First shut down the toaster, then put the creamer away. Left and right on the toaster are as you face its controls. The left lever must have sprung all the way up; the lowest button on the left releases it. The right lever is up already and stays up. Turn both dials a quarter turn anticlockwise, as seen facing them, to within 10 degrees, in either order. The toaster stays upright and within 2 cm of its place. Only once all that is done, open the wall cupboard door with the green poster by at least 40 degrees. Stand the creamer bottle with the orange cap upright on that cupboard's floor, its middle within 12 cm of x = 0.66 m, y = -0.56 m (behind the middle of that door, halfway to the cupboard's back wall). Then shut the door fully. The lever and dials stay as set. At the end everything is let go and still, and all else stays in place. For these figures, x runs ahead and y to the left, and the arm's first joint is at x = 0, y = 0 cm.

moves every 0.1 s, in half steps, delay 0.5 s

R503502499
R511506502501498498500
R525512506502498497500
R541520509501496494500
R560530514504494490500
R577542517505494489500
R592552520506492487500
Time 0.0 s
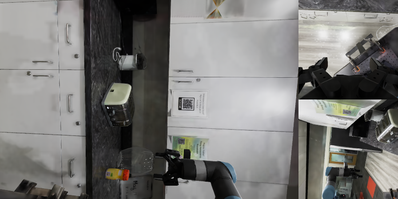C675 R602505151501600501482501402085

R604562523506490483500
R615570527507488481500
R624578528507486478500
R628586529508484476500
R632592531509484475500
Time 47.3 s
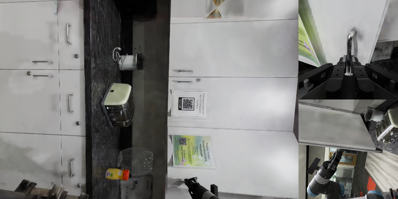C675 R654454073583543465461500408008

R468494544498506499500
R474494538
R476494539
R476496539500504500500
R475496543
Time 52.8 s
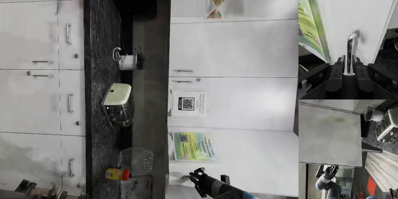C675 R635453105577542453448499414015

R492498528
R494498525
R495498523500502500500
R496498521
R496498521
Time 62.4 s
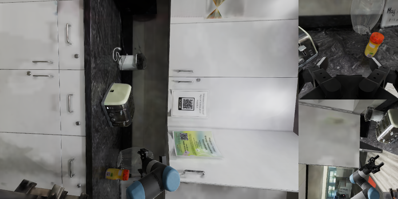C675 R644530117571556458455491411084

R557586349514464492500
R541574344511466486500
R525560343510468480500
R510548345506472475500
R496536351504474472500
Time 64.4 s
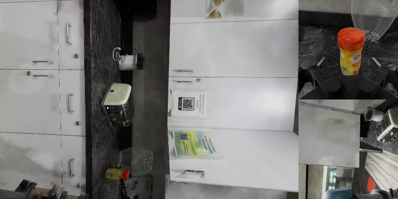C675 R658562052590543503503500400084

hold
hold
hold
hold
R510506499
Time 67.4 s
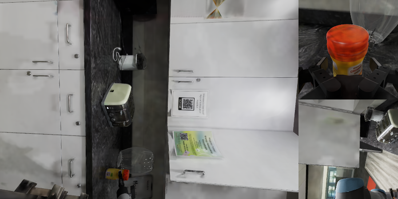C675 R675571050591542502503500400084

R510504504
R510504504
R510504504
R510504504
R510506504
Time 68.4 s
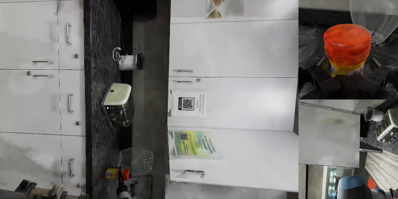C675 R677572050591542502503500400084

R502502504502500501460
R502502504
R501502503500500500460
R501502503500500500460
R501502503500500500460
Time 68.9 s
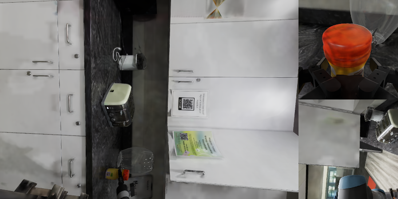C675 R678573050591542502503500400084

R501502503500500500460
hold
hold
hold
hold
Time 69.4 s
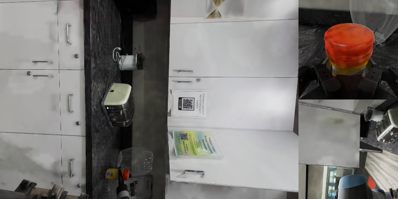C675 R679573051591542502502500400070

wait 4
R500490504
R499480506
R499464506
R500452504
R500412504
R501376503
R501346506
R502326508
R503316511
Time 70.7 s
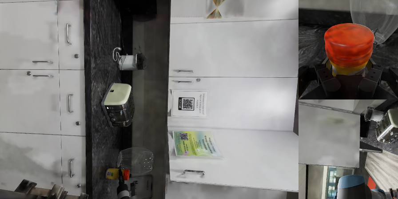C675 R679572051591542502502501400070

R501356510
R500354514
R501350517
R502336523
R503324525
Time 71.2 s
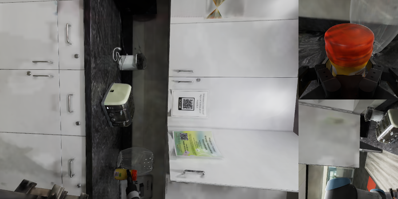C675 R679554051590543502502501400070

R503358521
R504354524
R505350527
R505336529
R506322532
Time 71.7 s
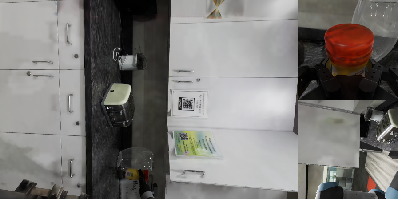C675 R679532053590543503502501400070

R503358525
R503354525
R504348528
R505334529
R508322533
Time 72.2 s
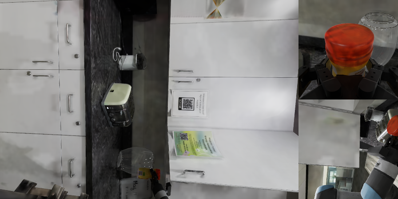C675 R680510057590543503502501400070

R505358527
R506354528
R514350527498502499490
R522336528498504499490
R533324530498508499490
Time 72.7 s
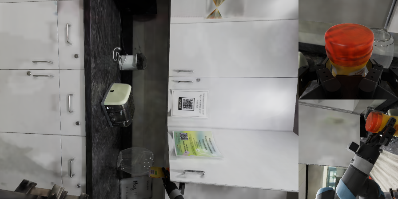C675 R681488060590543503502501400070

R527360524498508499490
R533358526498510499490
R543356525498512499490
R554344527498516499490
R544376520498514499490
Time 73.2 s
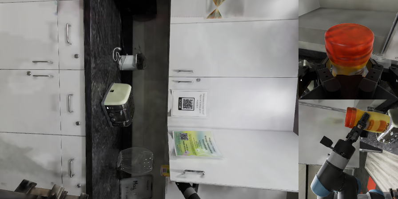C675 R684467064590543502502501400070

R531410515498510499490
R518446509
R508470505
R502484504
R501490503
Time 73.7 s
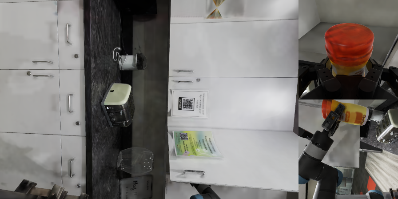C675 R690446067590543496496501400070

R499492502
R499496502
hold
hold
hold
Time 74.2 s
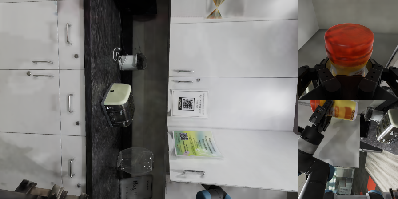C675 R693437069590543493492500400070

R518498497
R569496491
R637498489
R697508491
R724520501
R702526509
R647524510
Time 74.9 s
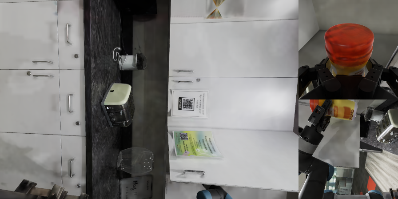C675 R694436069590543493492500400070

R592518508
R550512503
R525508502
R512506500
hold
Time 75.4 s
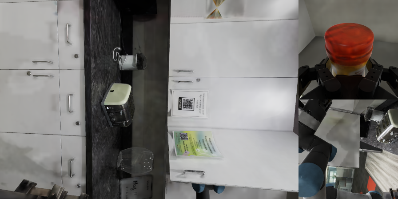C675 R719437068590543493492500400070

R494500499
R491498499
R491498499
R491498499
R492496497
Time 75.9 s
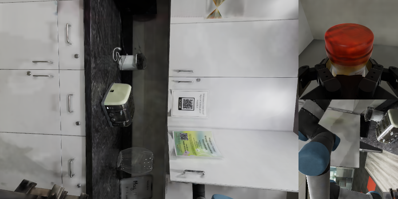C675 R729439069590543493492500400070

R494496499
R497496498
hold
hold
hold
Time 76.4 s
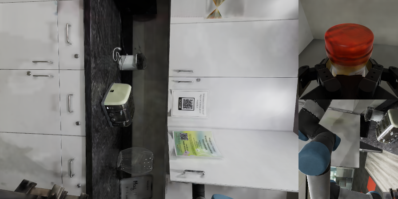C675 R729440069590543493492500400070

hold
R502502501
R502504501
R502506501
R502508501
R502510501
R502510501499500497490
R502512501
R502512501
R502512501
R502510501
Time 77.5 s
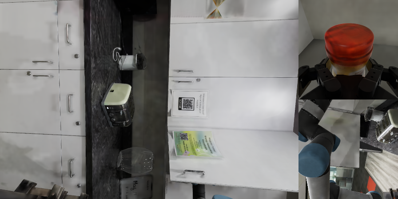C675 R728439069590543493492500400070

R502510501
R502510501
R502510501
R502512501
R502512501
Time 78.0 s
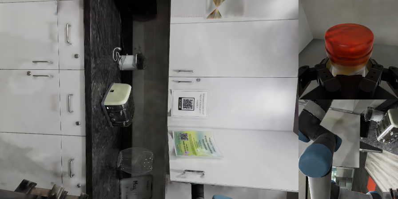C675 R728440069591542493492500400070

R502512501
R502512501
R502512501
R502512501
R502512501
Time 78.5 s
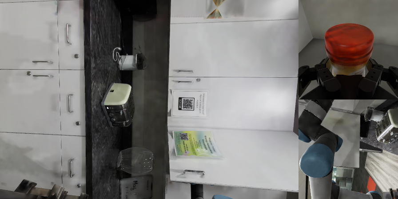C675 R728441069591542493492500400070

R502514501
R500500500
hold
hold
hold
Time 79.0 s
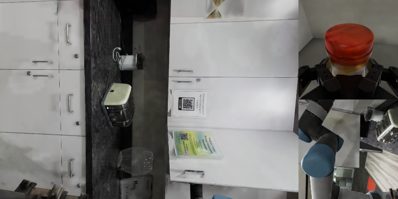C675 R728442069591541493492500400070

hold
hold
hold
hold
R500500500498500499515
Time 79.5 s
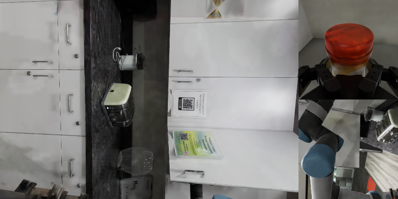C675 R728442069591541493492500400070

R500500500498500499515
R500500500498500499515
R500502500498500499515
R500502500500500500512
hold
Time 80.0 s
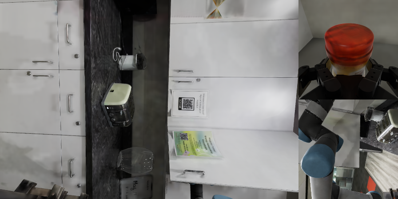C675 R728442069591542493492500400070

hold
hold
hold
hold
hold
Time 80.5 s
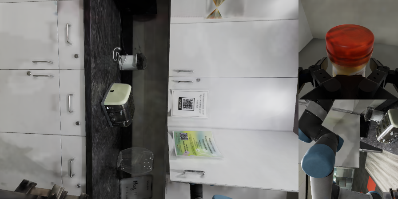C675 R728442069591541493492499400085

hold
R492494502
R483490501
R463476503
R446464504
R419448506
R396434508
R373420510
R359410511
R351406512498500499460
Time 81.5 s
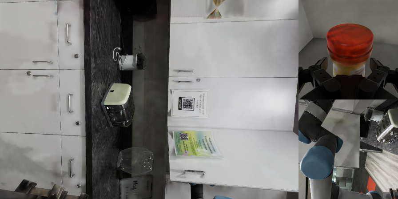C675 R726441069591542493492500400085

R351404512498500499460
R365416512498500499460
R382426511
R418448507500500500460
R447466505500500500460
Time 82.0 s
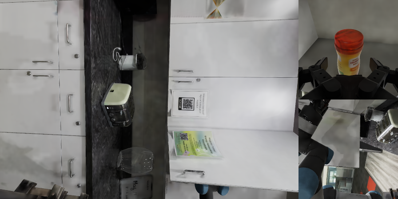C675 R711431070591542493492500400085

R472482504500500500460
R486490500500500500460
R493496500500500500468
R498498499500500500482
R500500500500500500494
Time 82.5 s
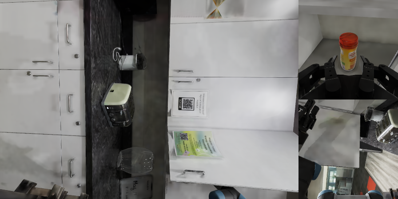C675 R692419072591541493492499400045

R503500499500500500495
hold
hold
R497508498
R481528497502508504499
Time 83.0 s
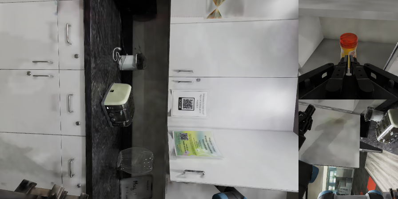C675 R689417072591542493492500400003

R455560493506518509499
R423598492510528514499
R387638488513540520499
R354678489517550525499
R325712489518560528499
R356672492514548523499
R339692493514552523499
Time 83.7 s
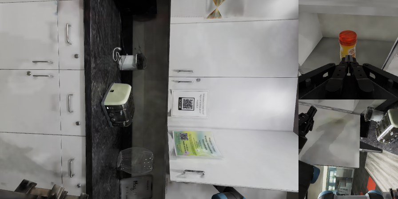C675 R687420072590543490489500401001

R324708498513554525499
R357666498509544520499
R339686501509548520499
R330696504506550520499
R363658504504540517499
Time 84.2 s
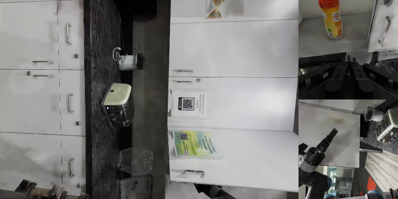C675 R667445070579555474465506406001

R358666505504542517499
R364658507504538517499
R373648507502536515499
R396620508501528513499
R429582505500520507499
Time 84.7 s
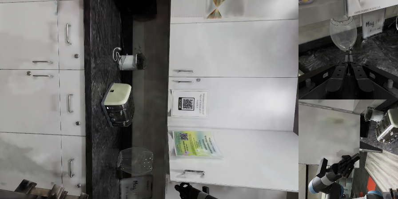C675 R643473070564565459443505418001

R456548503500512504499
R476526501501506503499
R488512500
R494506499
R496504500
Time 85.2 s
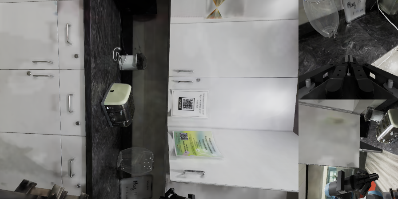C675 R624495071550570449428501431001

hold
hold
hold
hold
hold
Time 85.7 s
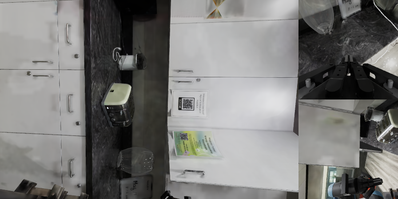C675 R620500071547571447426500433001

R498500511
R495500523498502499499
R493500533
R491500541
R489500547498502496499
R488500549
R488500549
R490500546
R490500546
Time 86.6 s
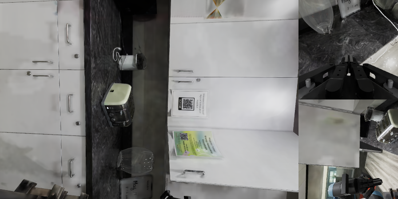C675 R619500073546571447425500434001

R490500546497500498499
R489502547
R489502547
R488502549
R488500549497500498499
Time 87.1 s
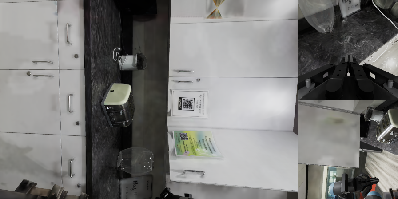C675 R617500080547570446424500435001

R488500549
R488500545
R491498544
R495496546498500496499
R496494547
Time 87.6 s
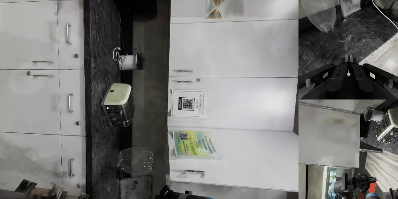C675 R615500087547569445424500435001

R498492548498498496499
R500490549496498495499
R499490551496498495499
R500490552495498497499
R500490545
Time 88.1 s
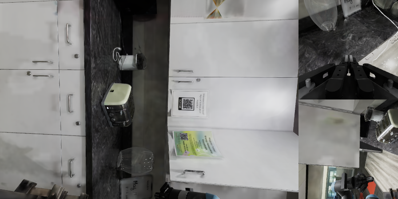C675 R614500093548567444424500435001

R520468567491490492499
R539446588487484487499
R566420598482476479499
R589400603480470476499
R604388598478464475499
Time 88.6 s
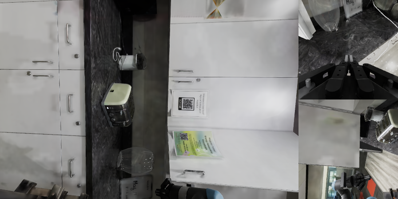C675 R613500101549565443424500435001

R585410575482472479499
R590408571482470479499
R568432538486476484499
R554450512490480489499
R538466488494484491499
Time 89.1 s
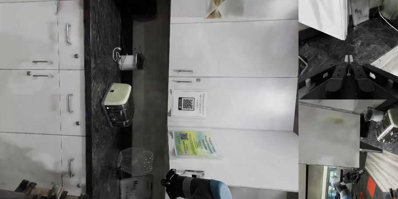C675 R619491112558558443430500429001

R529478473496488495499
R523486463498490496499
R519490458498492499499
R518492457498492499499
R514494466498494499499
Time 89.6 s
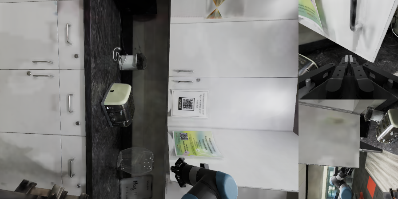C675 R631480120571547448440500420001

R512494465498494499499
R513496464499494497499
R514496462501494498499
R515498457501494498499
R516498456500494500499
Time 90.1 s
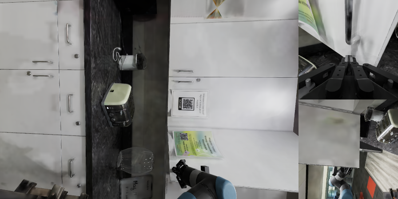C675 R635477115574545451445500417001

R516498456500494500499
R517498454500494500499
R514498459
R516498460498494499499
R516498460498494499499
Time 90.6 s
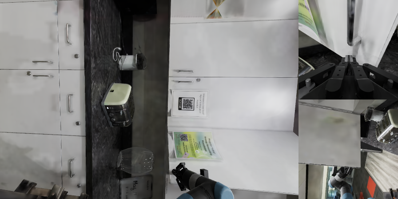C675 R637477109576545453447500415001

R518498460498494499499
R519498458500494500499
R522498457500494500499
R523498456500494500499
R523498456500494500499
